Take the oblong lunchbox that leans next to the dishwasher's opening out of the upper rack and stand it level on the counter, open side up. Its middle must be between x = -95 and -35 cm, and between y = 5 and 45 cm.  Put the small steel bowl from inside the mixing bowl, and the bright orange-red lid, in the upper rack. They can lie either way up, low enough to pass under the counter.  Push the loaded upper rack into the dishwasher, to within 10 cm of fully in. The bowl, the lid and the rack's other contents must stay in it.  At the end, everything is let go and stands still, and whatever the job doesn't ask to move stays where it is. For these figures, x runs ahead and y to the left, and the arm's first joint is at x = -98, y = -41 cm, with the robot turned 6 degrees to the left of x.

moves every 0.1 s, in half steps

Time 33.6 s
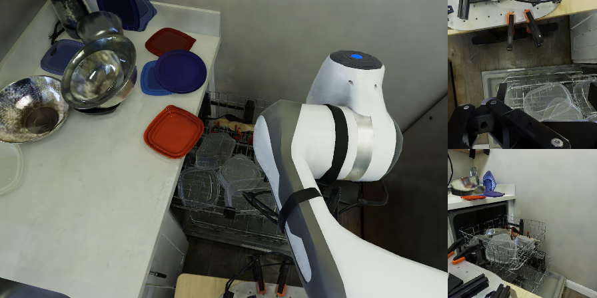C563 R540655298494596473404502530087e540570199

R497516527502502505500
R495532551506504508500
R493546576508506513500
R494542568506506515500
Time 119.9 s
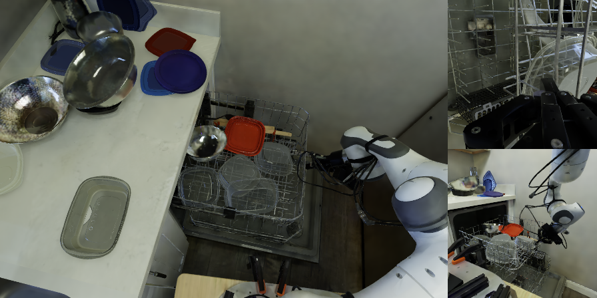C563 R588772368437577514425436517000e606637279

R499498496
R499498496
R501500496
hold
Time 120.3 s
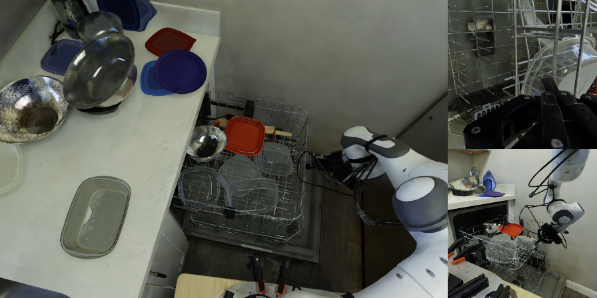C563 R588772368437577514425436517000e606637278

hold
hold
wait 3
R493500502
R487500502
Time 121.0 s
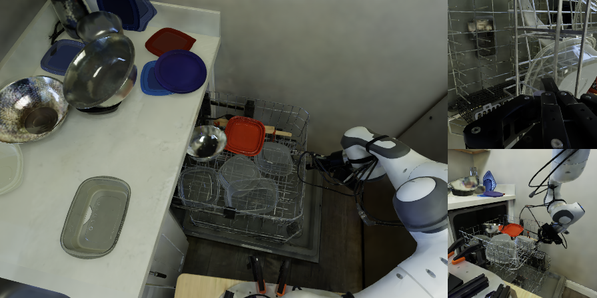C563 R588772367437576514425436517000e606637278

R482500504
R478500507
R480500510
R479500512
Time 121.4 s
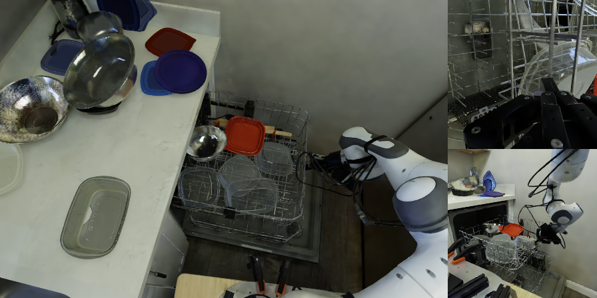C563 R586772367436576513426435517000e606636278

R474500514
R467502516
R451504519
R438506521
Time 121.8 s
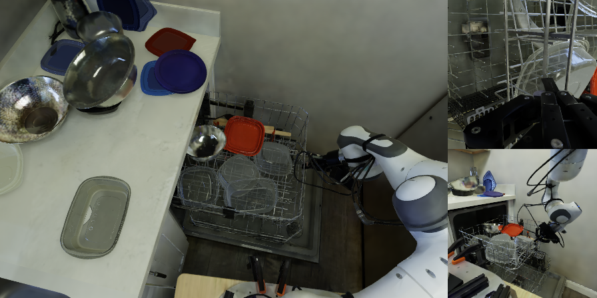C563 R584771368436576513426435516000e605636279

R419508525500504500500
R404510528499504502500
R392510531501504504500
R383510532500504506500
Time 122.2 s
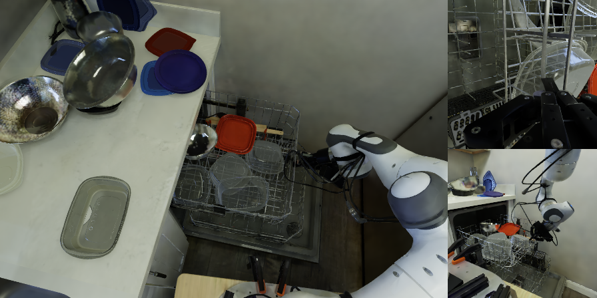C563 R573770370435575514427434515000e603635281

R404510528500504506500
R402510528500506506500
R401510530499506508500
R410510528500506506500
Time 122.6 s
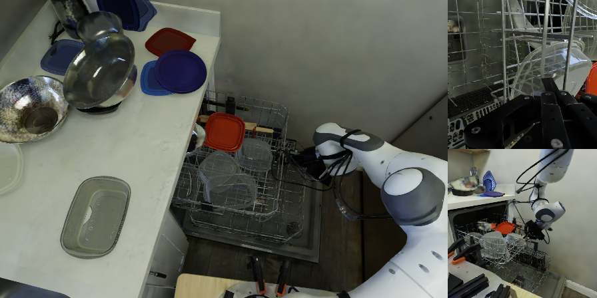C563 R561770373433573514428432514000e600636284

R400510531499506508500
R393510533499506508500
R400512531499506508500
R395512534499506508500
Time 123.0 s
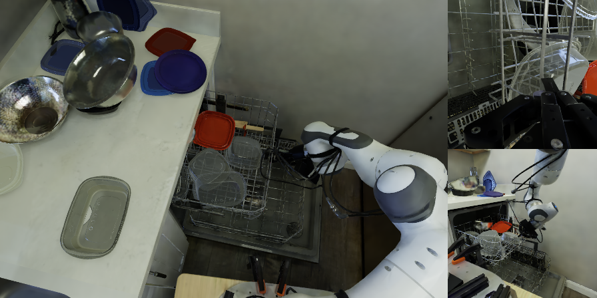C563 R550770375431571514430429514000e598637286

R391512534499506508500
R402512532499506508500
R398512533499506508500
R393512533501506509500
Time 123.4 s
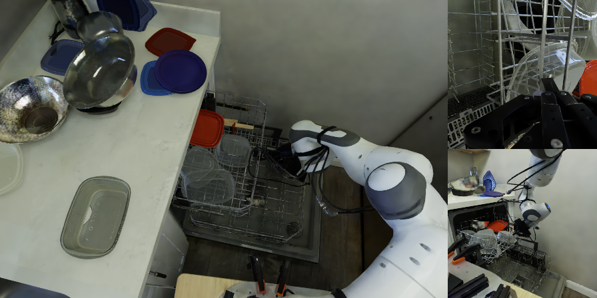C563 R538770378429569514433427513000e595640289

R404512533499506508500
R397512535499506508500
R392512537499506508500
R403512536499506508500
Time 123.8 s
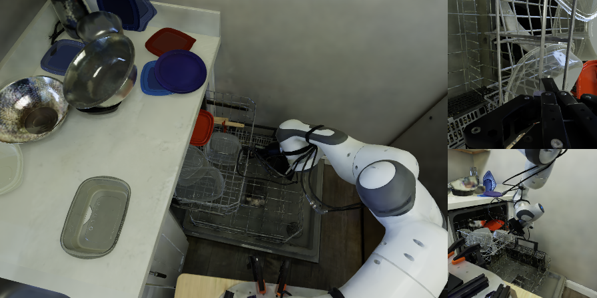C563 R526770380427567515435425513000e591642292

R398512539501508509500
R393512540501508511500
R405512537501508509500
R398512539499506510500
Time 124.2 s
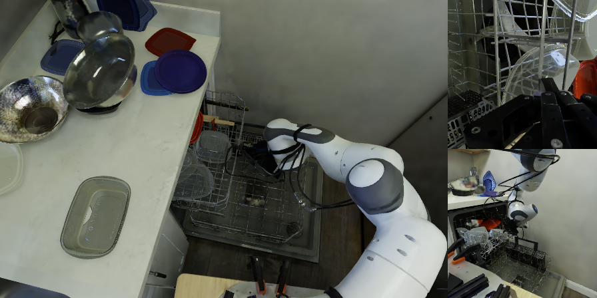C563 R515770382425564515437423512000e588645294

R393512540499506510500
R402512538499506508500
R397512541499508508500
R393512541499508508500
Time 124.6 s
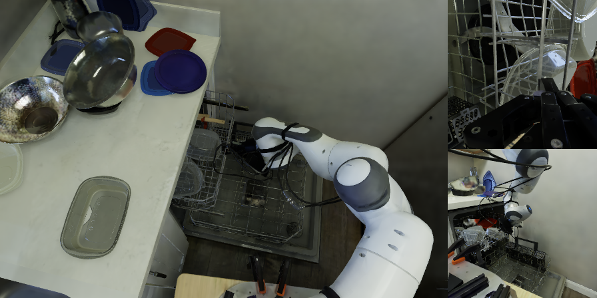C563 R502770385423561515440421511000e582649297

R404512539499508508500e438542525
R400514540500508506500e430540527
R397514541501508504500
R406514540501506503500
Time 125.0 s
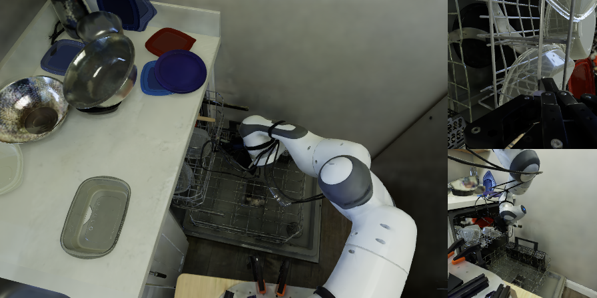C563 R490770388421559516442420512000e575652300

R413514538
R423514535499506502500
R434514532499508502500
R443514531499508502500
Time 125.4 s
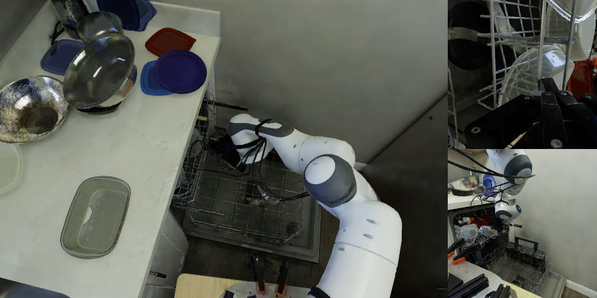C563 R481770390421559515442420511000e569654302

R455514527499508502500e452524509
R461514527497510501500e454522510
R466514526499508502500
R468514525500506500500
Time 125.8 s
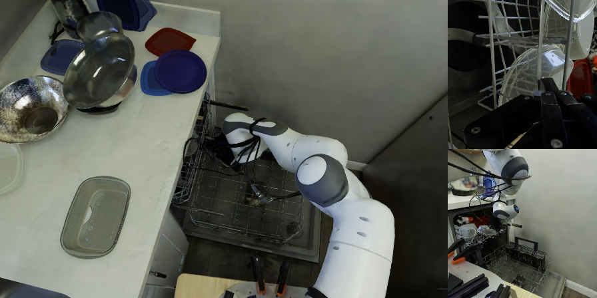C563 R476770391420559516443419512000e565655303

R470514526
R471514524
R473514524
R477514524500506500500e462516506
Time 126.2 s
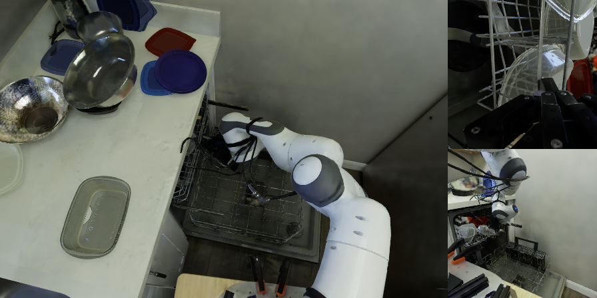C563 R474770392420558516443419512000e562655304

R482514521500506500500e465514505
R487514521
R492514518
R496514518
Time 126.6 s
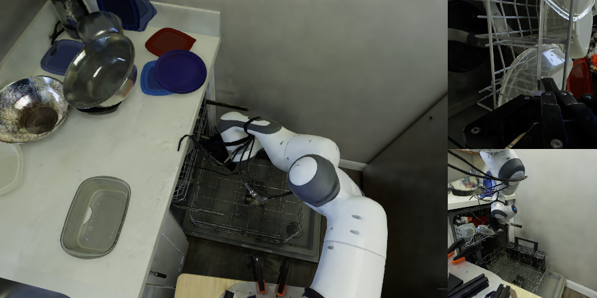C563 R472770392420558517444418513000e561655304

R498514518
R500514517
R500514517
R503514516
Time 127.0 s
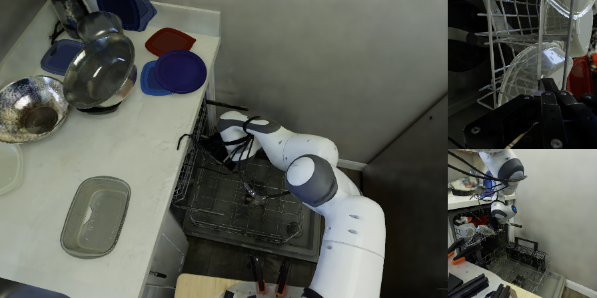C563 R471770394420558517444418513000e560655304

R501514511
R527502496
R554490489
R582478482
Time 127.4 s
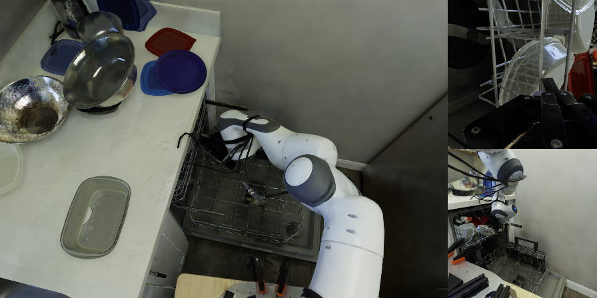C563 R474770395421558518443419513000e560655304

R577476478
R579462466
R576450456
R581440449
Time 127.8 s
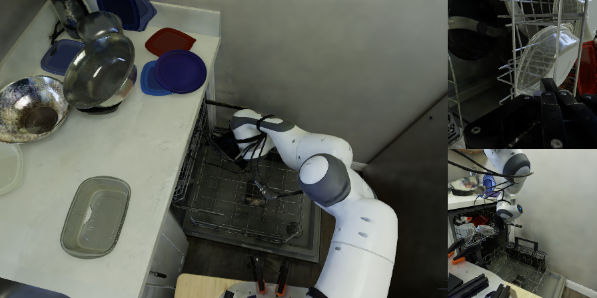C563 R484769396422559520443419514000e566653303

R566442449497494501500
R576422444497494501526
R587402437497492501526
R583370437497492501540
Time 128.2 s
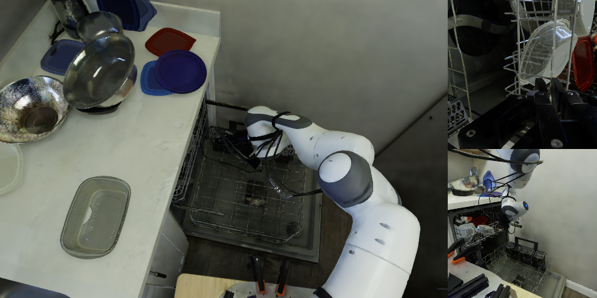C563 R497761394422559521443419515016e575644300

R575344437497492501540
R548372440497492501540
R523412440496492499540
R503456442494494498540
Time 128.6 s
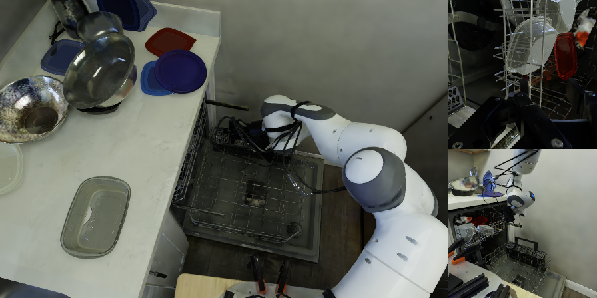C563 R506745392422558521443419512051e582630295

R491480446494496500540
R491490452494496500533
R497490461496498501524
R500486468496498501515
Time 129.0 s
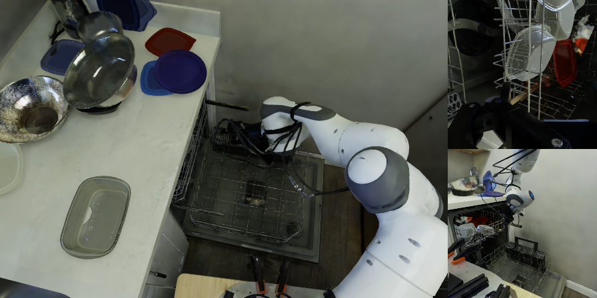C563 R505745389421559519443419513085e582628295

R501486477497498501506
R500492483
R495498490
R493502496
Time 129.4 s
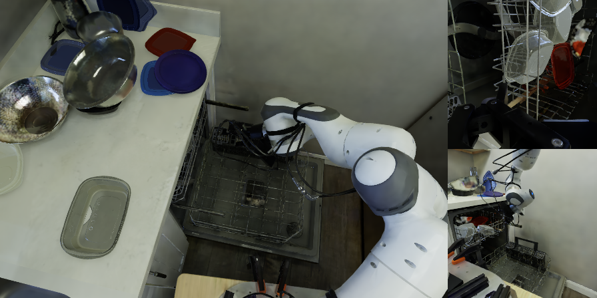C563 R505743386421558518443419513087e584626293

R496504501
R499504504
R500504506
R500504506
R500504506
R500504506
R500504506
R500504506
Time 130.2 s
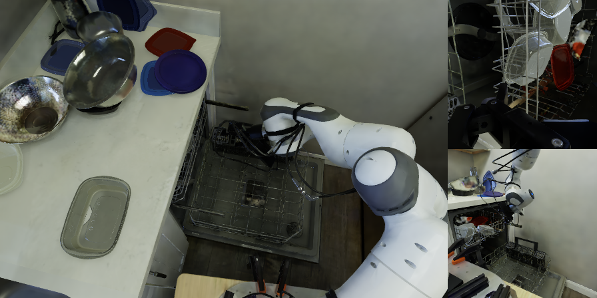C563 R505743386421558518443419513087e584626293

R499504504
R499504504
R497504503
R497504501
R497504501
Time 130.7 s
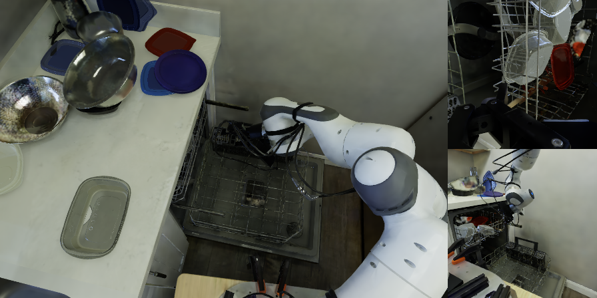C563 R505743386421558518443419513087e584626293

R500504500
hold
hold
hold
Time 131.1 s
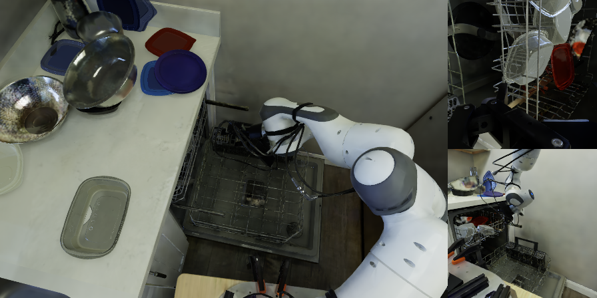C563 R505743386421558518443419513087e584627293

hold
hold
hold
hold
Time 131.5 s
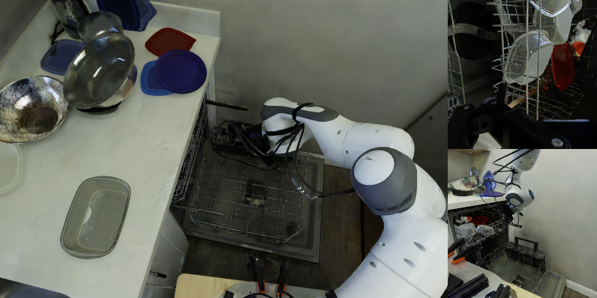C563 R505743386421558518443419513087e584627293

hold
hold
hold
hold
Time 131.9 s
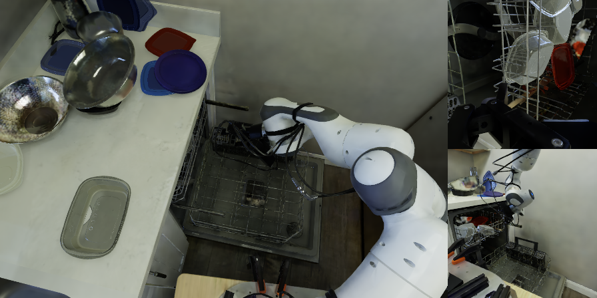C563 R505743386421558518443419513087e584627293

hold
hold
hold
hold
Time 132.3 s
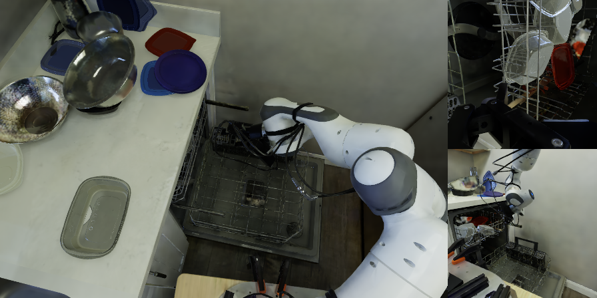C563 R505743386421558518443419513087e584627293

done
